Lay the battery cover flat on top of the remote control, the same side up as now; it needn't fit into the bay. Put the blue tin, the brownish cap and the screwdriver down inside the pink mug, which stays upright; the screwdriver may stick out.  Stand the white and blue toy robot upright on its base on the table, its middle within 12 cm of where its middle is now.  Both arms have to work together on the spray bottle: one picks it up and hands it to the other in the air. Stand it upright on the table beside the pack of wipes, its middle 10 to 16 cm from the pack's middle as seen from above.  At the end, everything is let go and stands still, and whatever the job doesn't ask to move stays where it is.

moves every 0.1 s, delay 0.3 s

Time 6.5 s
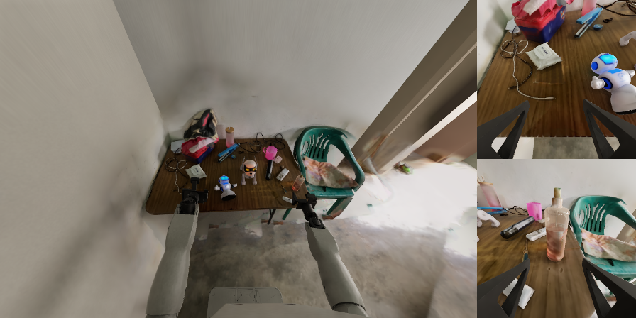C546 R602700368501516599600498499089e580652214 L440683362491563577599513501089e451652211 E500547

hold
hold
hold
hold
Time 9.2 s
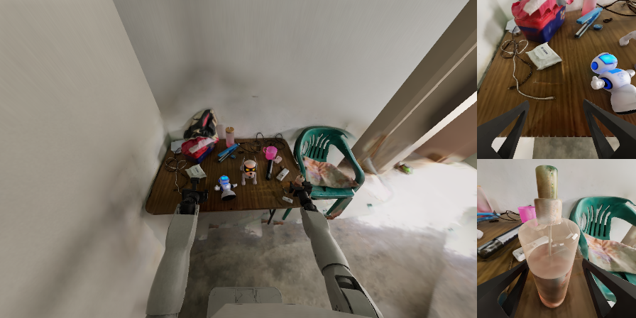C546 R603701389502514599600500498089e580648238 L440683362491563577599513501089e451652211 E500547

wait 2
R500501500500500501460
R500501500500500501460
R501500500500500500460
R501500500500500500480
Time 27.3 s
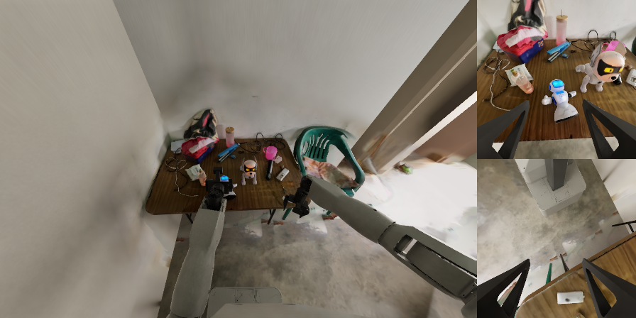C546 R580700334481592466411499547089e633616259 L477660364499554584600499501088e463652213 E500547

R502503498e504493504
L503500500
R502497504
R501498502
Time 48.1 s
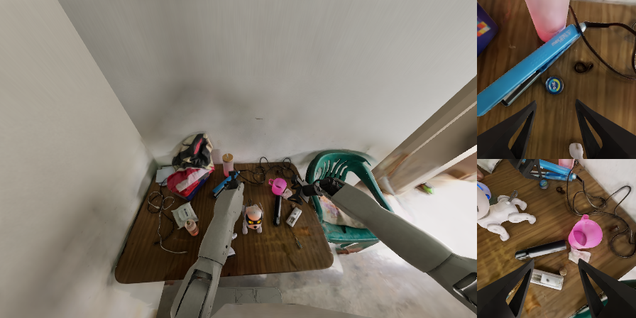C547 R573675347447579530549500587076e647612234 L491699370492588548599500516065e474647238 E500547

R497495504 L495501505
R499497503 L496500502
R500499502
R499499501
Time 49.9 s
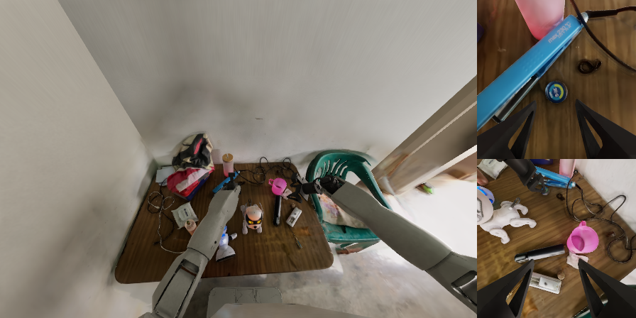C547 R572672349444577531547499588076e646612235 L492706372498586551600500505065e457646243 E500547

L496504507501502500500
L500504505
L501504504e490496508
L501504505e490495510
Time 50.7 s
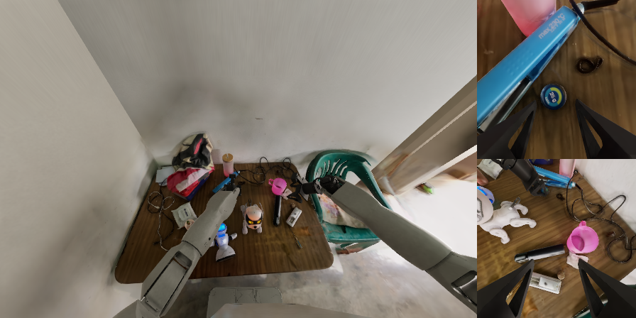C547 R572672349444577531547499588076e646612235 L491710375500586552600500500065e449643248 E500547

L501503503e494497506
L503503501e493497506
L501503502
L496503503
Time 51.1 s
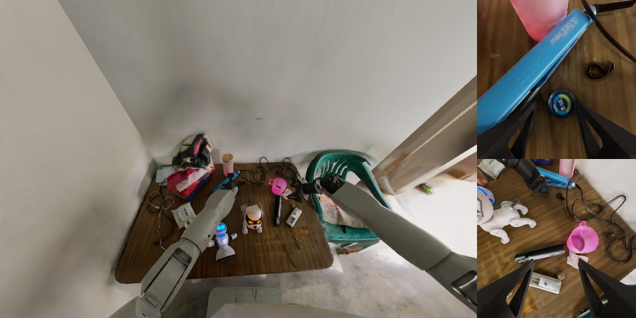C547 R572672349444577531547499588076e646612235 L489712376499585552600501501065e449642250 E500547

L497503501
L499504500
L499505500
L500500500
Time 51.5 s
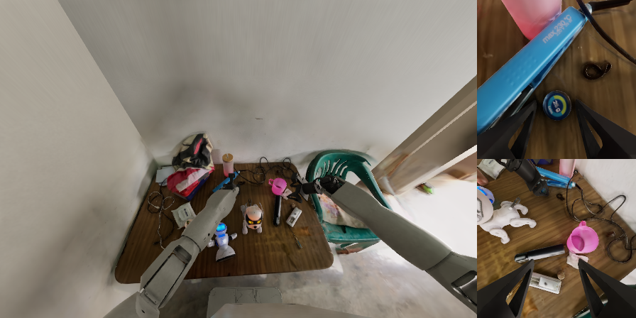C547 R572672349444577531547499588076e646612235 L490712377500585552600500500065e448642252 E500547

L500500500
hold
hold
R500501500500500500471 L502501499500500500467
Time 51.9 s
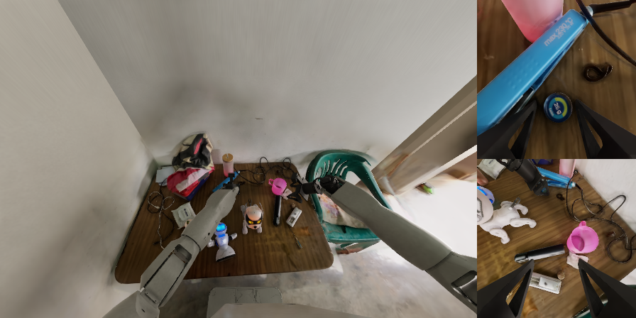C547 R572672349444577531547499588076e646612235 L490712377500585552600500500065e448642252 E500547

R500500500500500500471 L502501499500500500467
R500500500500500500483 L501500500500500500479
L500500500500500500489
L500500500500500500489
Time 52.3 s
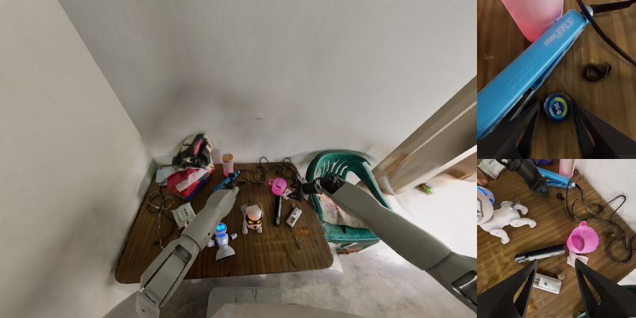C547 R572672349444577531547499588046e646612235 L490712377499585552600500500044e448642252 E500547

L500500500500500500489
hold
hold
L500494502502504500490
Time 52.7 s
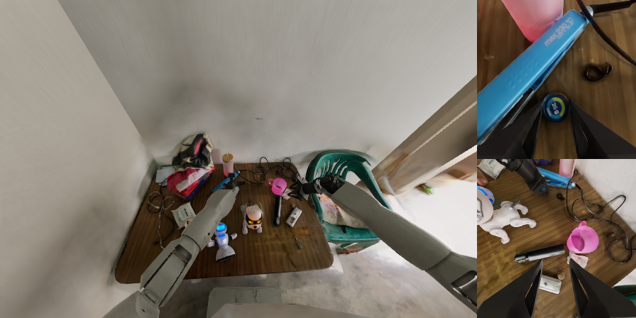C547 R572672349444577531547499588046e646612235 L490712377499585552600500500044e447641252 E500547

L500488503504507501490
L497479506507512502490
L493473508508515502490
L491468510510516503490
L489466511511515504490
L493466511512514503490e461484507
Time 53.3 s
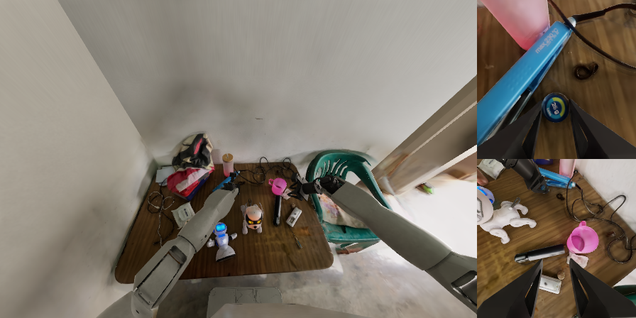C547 R572672349444577531547499588046e646612235 L493707377508581558599501484044e440640252 E500547

L498467508513514503490e464485506
L499468507514513504490
L500469506515511505490
L504471504516510505490
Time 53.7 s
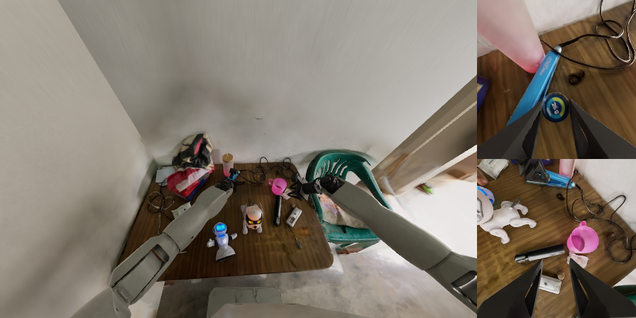C547 R572672349444577531547499588046e646612235 L492695380518572567593510465044e426636253 E500547

L508473501517509504490
L509475499517508504490
L510475498517507504490
L509476498517507504490
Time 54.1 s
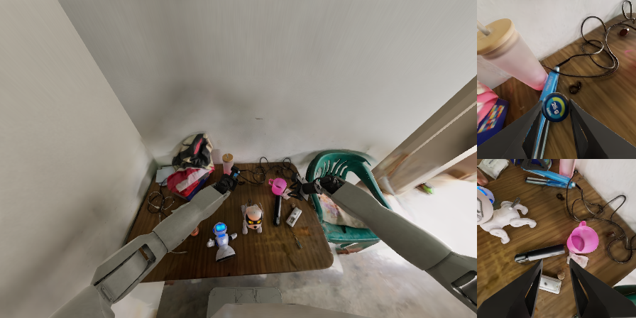C547 R572672349444577531547499588046e646612235 L494684382524557578586524456044e418632253 E500547

L509476499518507504490
R493494505500499503500 L509476499518507505490
R485487511499497506500 L509475499517506505490
R477480518500495509500 L509477500515506503490e498500499
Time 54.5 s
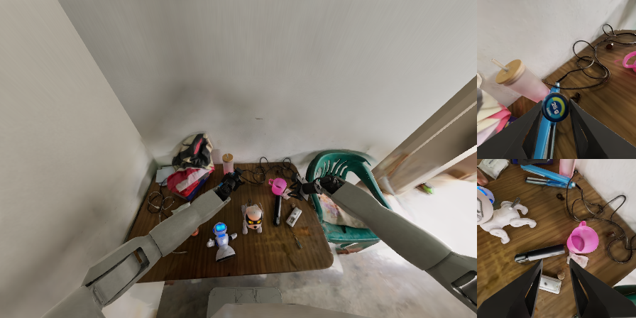C547 R572672349444577531547499588046e646612236 L498674381530539587580540455044e414631252 E500547

R473477523501494511500 L508479501514506503490e499500499
R475479521501495511500 L507484499512504502490
R476480520501495510500 L507485499511504502490
R474480519500494510500 L508486497511505503490
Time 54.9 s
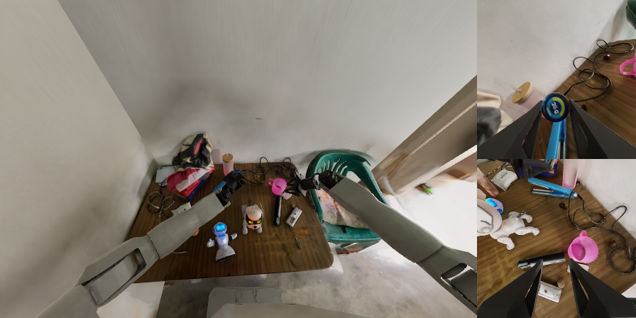C547 R565666354435571526542505591046e643614241 L502665381536520591573555459044e412630251 E500547

R474479520500495510500 L506485499512505503490
R473477521501495511500 L505483501512504503490
R472478520501494511500 L505482502512504503490
R474480520500494510500 L506482501512504503490
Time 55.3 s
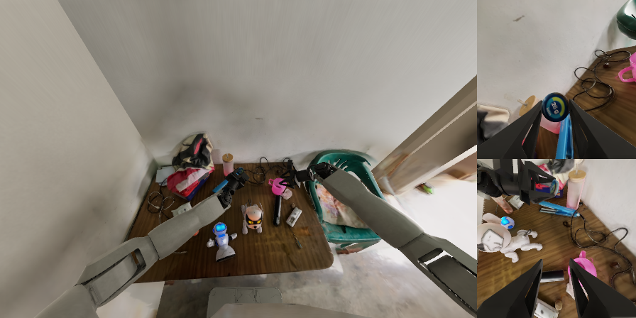C547 R556658362424561521534511593046e636616249 L506660378542508590568563463044e412630252 E500547

R473478520500494511500 L507483499511505503490
R471478520500494511500 L506484499511505503490
R472480520500495510500 L505484500511504503490
R468485518500496509500 L503486501510503502490
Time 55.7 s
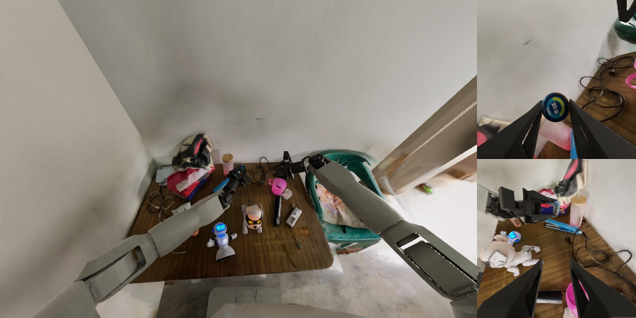C547 R547650369414549514524515596046e628617258 L509654378547495588564571470044e411628254 E500547

R464490515501496508500e466507520 L504488500508503502490
R471496509500497505500e473507514 L503493500505502501490
R467502505500498503500 L502496501
R468508503 L500498501
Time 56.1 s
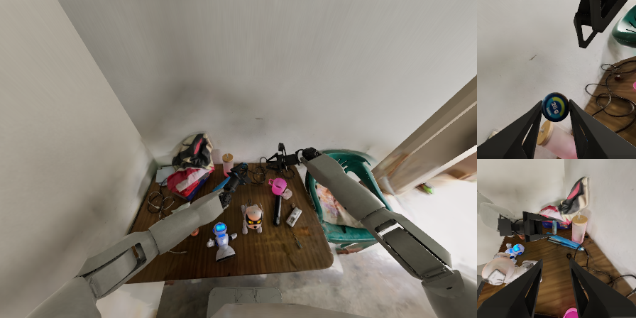C547 R536643376408538508516518597046e618619266 L511648378552485584560577477044e411627255 E500547

R478509502
R479506502
R480506502
R480507502
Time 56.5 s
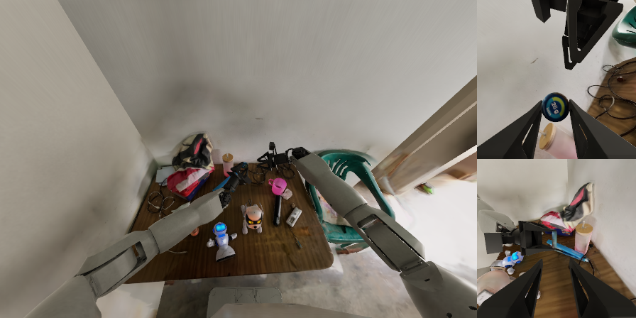C547 R525645377407535507514519597046e609621270 L511648378552484584559577478044e411627256 E500547

R481507500
R488504500
R491503501
R492504501
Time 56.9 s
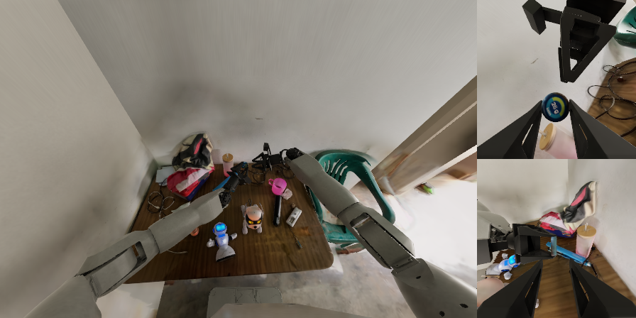C547 R518647378406535507514519597046e605622272 L511648378552483584559577478044e411627256 E500547

R492504501
R491504500
R490504500
R490504500
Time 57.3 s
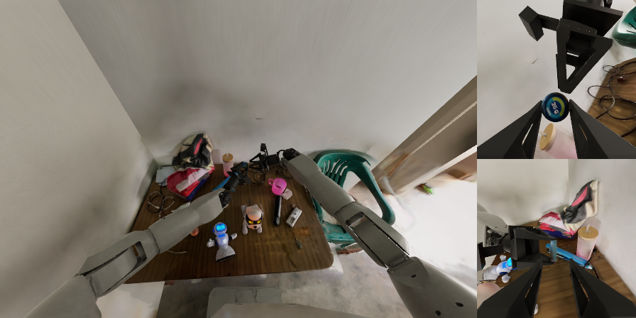C547 R516648378407535507514519597046e603622272 L511647378552483584559577478044e411627256 E500547

R493504500
R496503500
R499502500
hold
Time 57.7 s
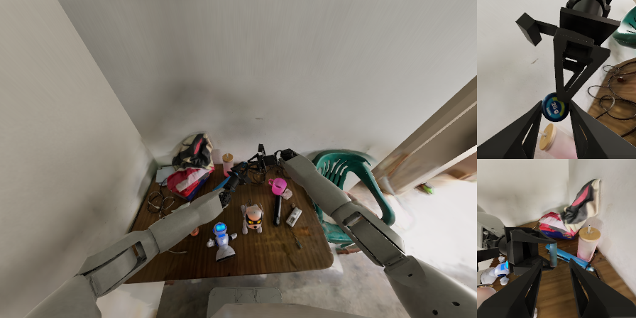C547 R513649378406535507514519597046e601623273 L511647378552483584559577478044e411627256 E500547

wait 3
R496502499
R494502498
R492502497
R494502497
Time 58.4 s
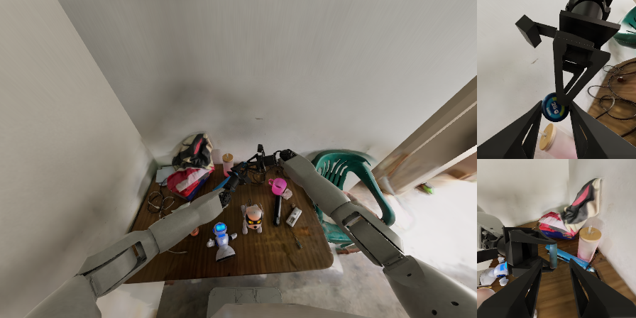C547 R513649378407535507514518597046e601623273 L511648378552483584559577478044e411627256 E500547

R497502498
hold
hold
hold
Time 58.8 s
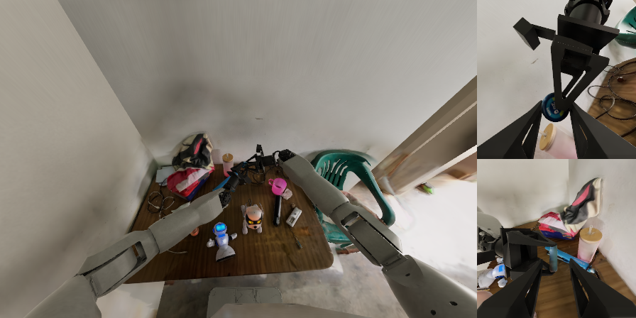C547 R511649378407535507514518597046e600623273 L511648378552483584559577478044e411627256 E500547

R499500500500500501460
R499500500500500501460
R499500500500500500469
R500500502500500500489
R501500502500501500490
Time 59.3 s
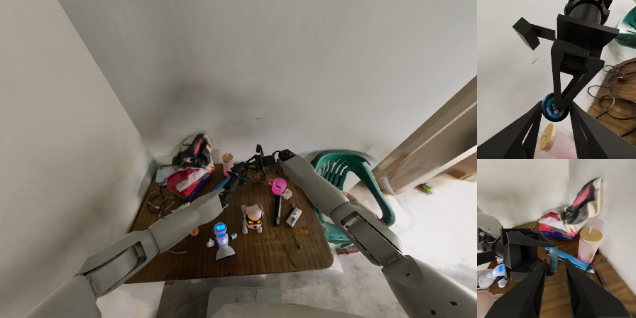C547 R510649378406535506513518597012e600623273 L511648378552484584559578478044e411627256 E500547

R501500501500500500490
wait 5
L500501500500500500540
L500500500500500500540
L500500500500500500537
R499499498 L500501500500500500517
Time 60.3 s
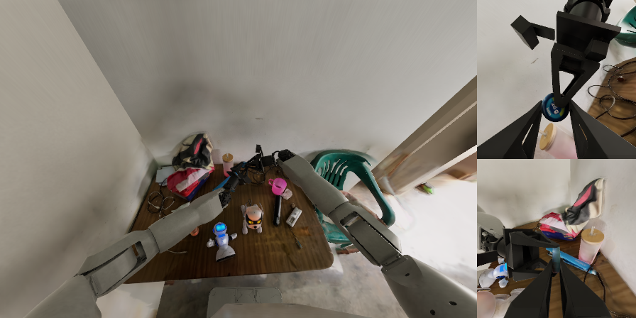C547 R511650378406535507514518597012e600623273 L511648378552483584559578478062e411627256 E500547

R499500498 L500501500500500500505
hold
hold
hold
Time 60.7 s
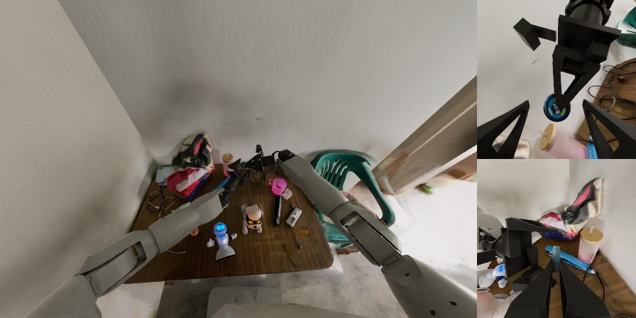C547 R511650378406535507514518597012e600623273 L511647378552483584559578478089e411627256 E500547

L493503490
L487505480
R510497500 L477507474495498498500
R520493499 L470513472489496496500
R519495500 L476511480491496497500
R530498502501502495490 L483506489492496497500
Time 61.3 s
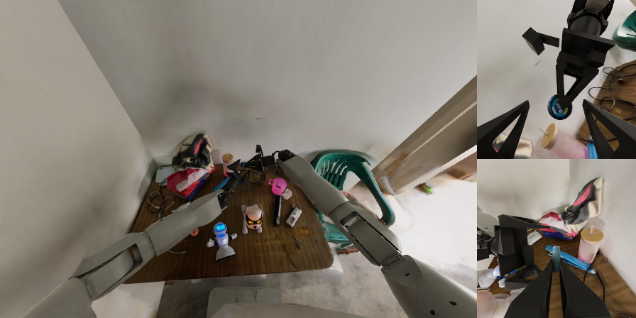C547 R511650377406535506513519597012e601623273 L508647373552483584561576478089e407626252 E500547

R535501501501503491490 L485504494489495495500
R535500500501502491490 L487499495490496495500
R534508501502503487490 L484501492488495495500
R530515500502503483490 L479506492485493493500e490501481
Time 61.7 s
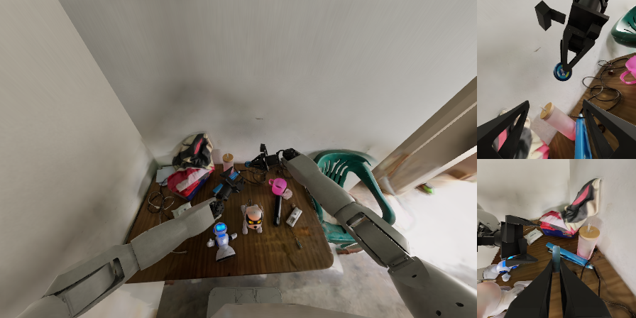C547 R519647377408539507514517597012e606621272 L500650367545493589567568472089e400625245 E500547

R528517499502503481490 L477508489483492492500e490501479
R528514502502504482490 L480508488483493492500
R528513503503504482490 L483509487483493492500
R527514501503503482490 L482508489484491493500
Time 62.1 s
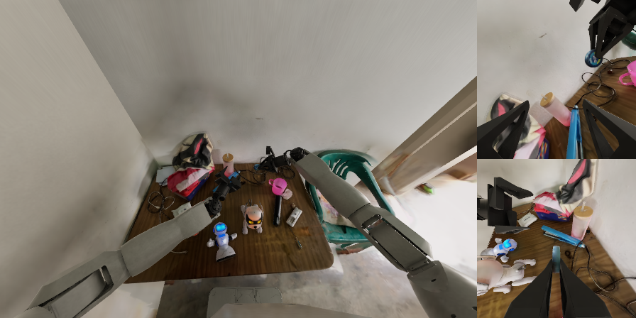C547 R533655376421561511522511597012e616618269 L491650365535507593577554466089e396625239 E500547

R528515501502503481490 L485508489485490492500
R530515502502504481490 L489510488486490492500
R529513503503504482490 L491513488486489492500
R528513502503503482490 L493514488486489491500
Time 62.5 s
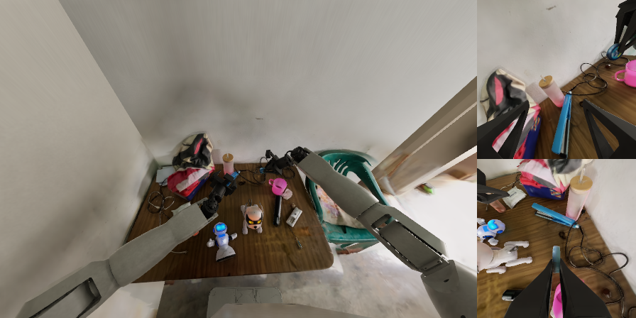C547 R541662376437576515527503596012e621614269 L485652362527523594586539466089e395626234 E500547

R528514502502503481490 L496513488487489491500
R528514502502504481490 L496514487487488491500e520519484
R527512504503504482490 L496514488487488491500e522520483
R525511503503503484490 L499514487488490492500
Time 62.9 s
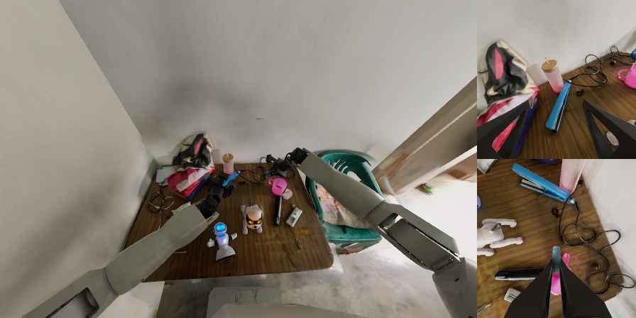C547 R552669375460590519531493595012e624611269 L480656358515537592594523475089e398629230 E500547

R517507502502502489490 L502511489491494494500
R514504502502502491490 L501508492493495495500
R514504503502502491490 L497506495494494496500
R513504503501502492490 L498505496494495496500e520514489
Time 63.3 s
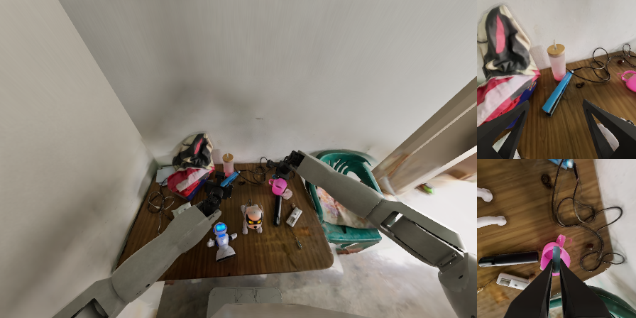C547 R561675375481596522532484594012e626609271 L478660354506550586599511487089e404635225 E500547

R511504502501501494490e498502500 L501506495495496496500e522514487
R509502503501501495490e498503499 L503507493496497497500
R507503501501502496490 L505507493495498497500
R507505500500501496490 L500505496496497497500
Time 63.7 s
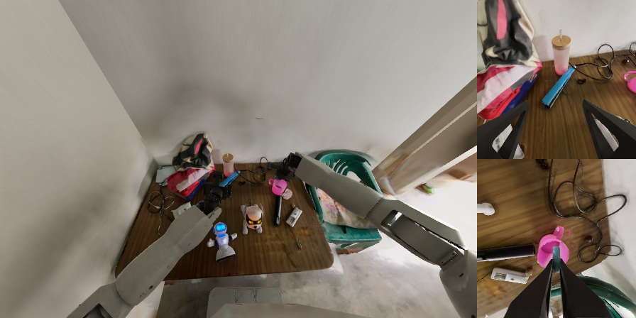C547 R565676376492597524531479593012e626608271 L475661354501555583600505495089e409638223 E500547

R506505500500501495490 L498502498497496498500e516509492
R506505500501501495490 L500503497497497498500e517510491
R503501501 L503505495497499498500
R501498503 L504504496
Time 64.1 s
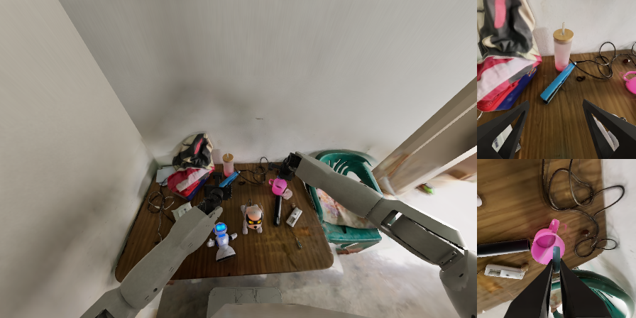C547 R569678376499597525531477592012e626608271 L475663353500559580600503498089e413641220 E500547

R501498503 L501502499
R501498503
R501498502
R501498502
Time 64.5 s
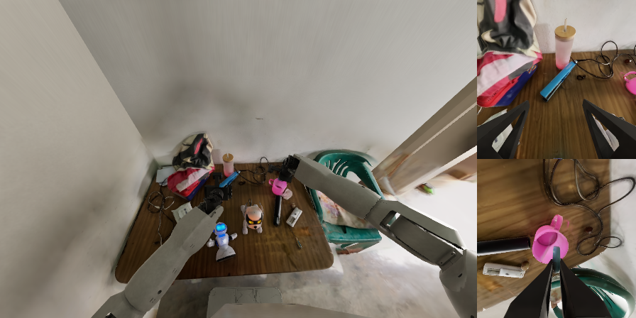C547 R570679375501597525531476592012e626608271 L476664352500561579600501499089e417642218 E500547

R501499501
R501499501
R501499501
hold
R500507497
R498514493
R498522495
R498528497
R497530501
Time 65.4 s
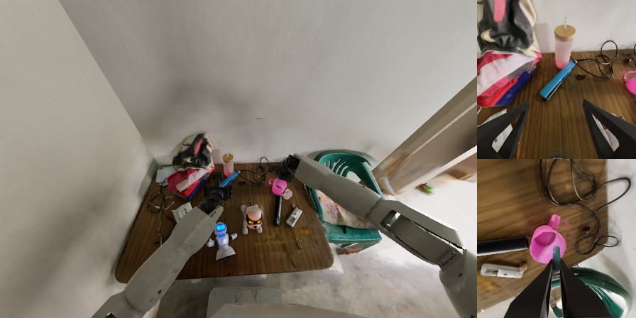C547 R570679377502596527531474591012e625609271 L476664352500561579600501499089e417642218 E500547

R497527502
R496518500
R497515500
R498515501
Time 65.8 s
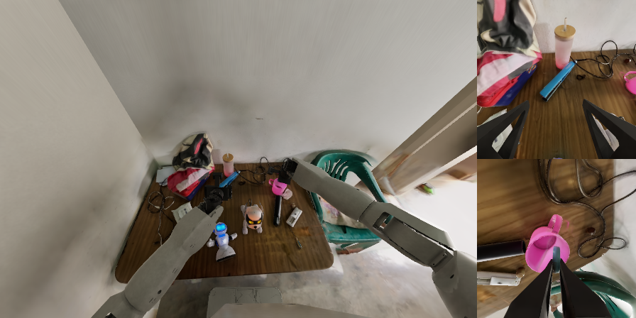C547 R570688377502596527532474591011e622612271 L476664352500561579600501499089e417642218 E500547

R498515501e488510499
R497513499e489510498
R496513497
R497512498
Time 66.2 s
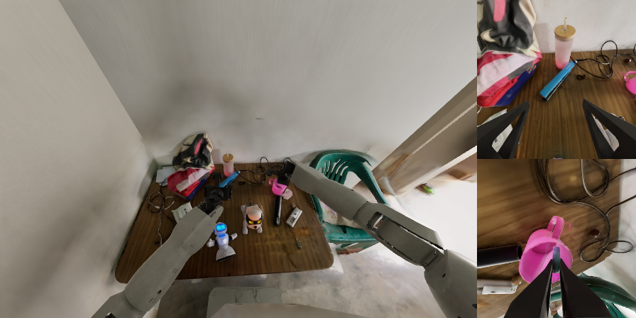C547 R571692379502596527532474591011e619614271 L476664352500561579600501499089e417642218 E500547

R497512499
R498511500
R498510499
R498507498
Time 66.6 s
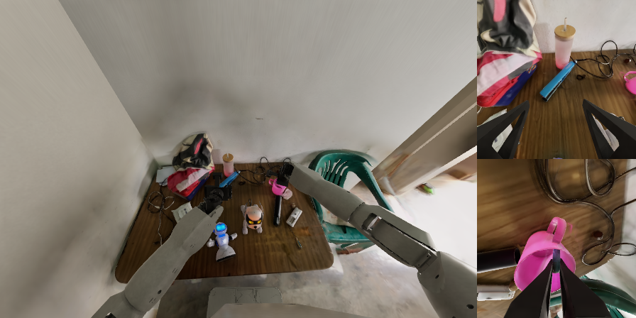C547 R571696379503596527531474591011e616616271 L476664352500561579600501499089e417642218 E500547

R498505497
R498503497
R498503498
R498504498
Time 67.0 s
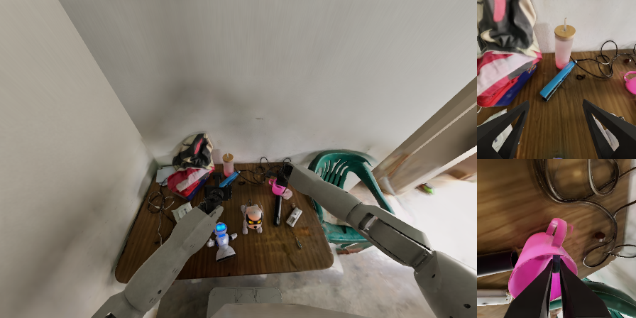C547 R570698380503596526531474591011e615617271 L476664352500561579600501499089e417642218 E500547

R498503497
R498502498
R499502499
hold
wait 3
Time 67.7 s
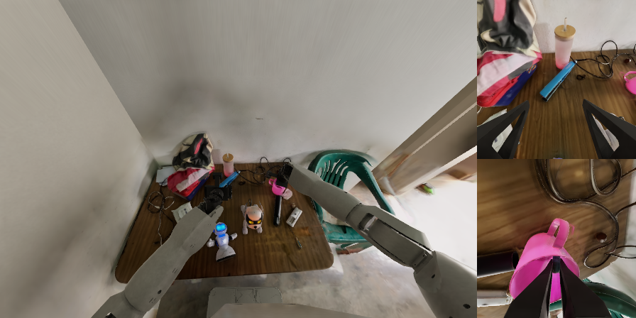C547 R570698379502596526531474592011e615617271 L476664352500561579600501499089e417642218 E500547

R500500500499500500514
R500500500499500500510
R500500500499500500508
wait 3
R500489497
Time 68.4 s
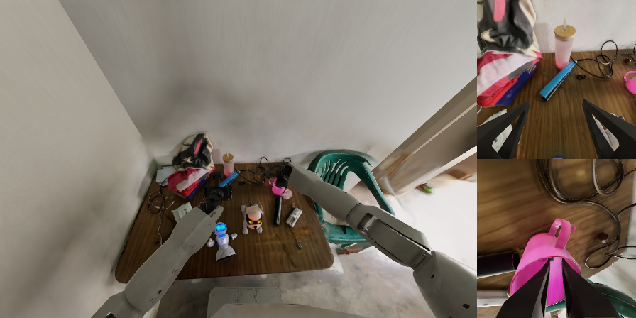C547 R570699379502597525531475592020e615617271 L476664352500561579600501499089e417642218 E500547

R500477494
R499464491
R505457493
R513465487501503504500
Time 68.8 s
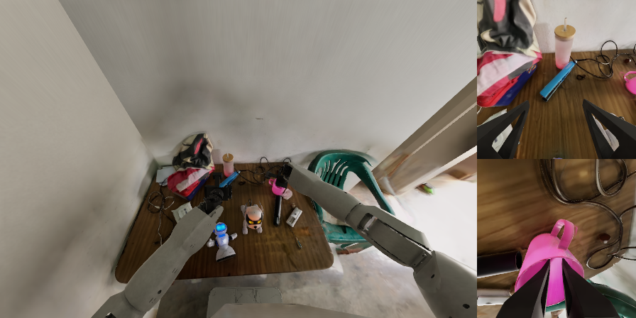C547 R568696376501597524530477593020e617616271 L476664352500561579600501499089e417642218 E500547

R518475482500506510500
R526491474498508514500
R530507466495508514500e525513457
R529513463495508515500e522514454
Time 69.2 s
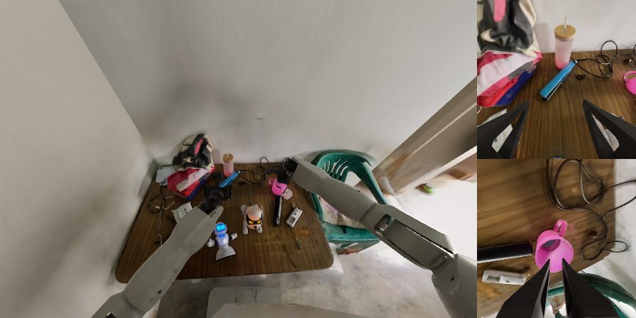C547 R567679374493596526535478591020e625613266 L476664352500561579600501499089e417642218 E500547

R524511463495508517500
R523514464497506515500
R527520466497505511500
R525523470497505508500
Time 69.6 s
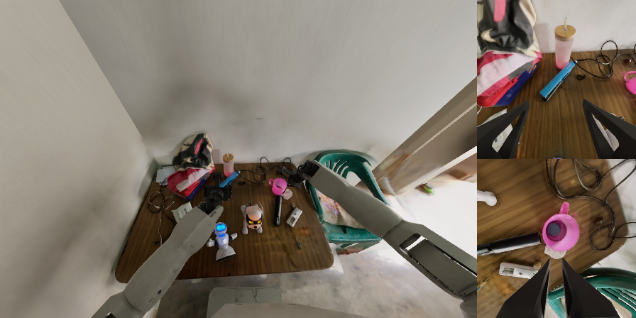C547 R578680363476594523549492587020e634616252 L476664352500561579600501499089e417642218 E500547

R520525476498503504500
R516524482
R512521486
R511517490
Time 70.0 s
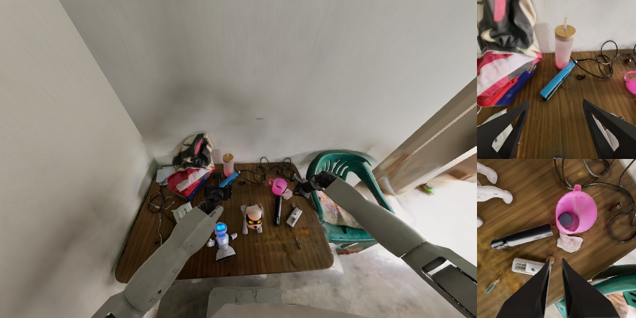C547 R586687352465591522554500584020e639618240 L476664352500561579600501499089e417642218 E500547

R510513493
R509510495
R507509494
R507507496
